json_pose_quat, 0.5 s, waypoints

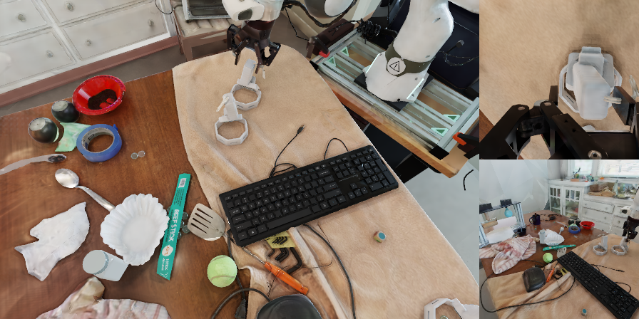R 363 -284 116, 9 -13 -99, -43 89 -16, 58. Camera 772 128 638, -32 -34 -88, -74 67 1
{"arm": {"position": [0.363, -0.284, 0.116], "rotation": [0.028, -0.226, 0.971, -0.076], "gripper": 0.058}}

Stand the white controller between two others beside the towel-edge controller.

{"arm": {"position": [0.362, -0.278, 0.105], "rotation": [0.033, -0.228, 0.970, -0.075]}}
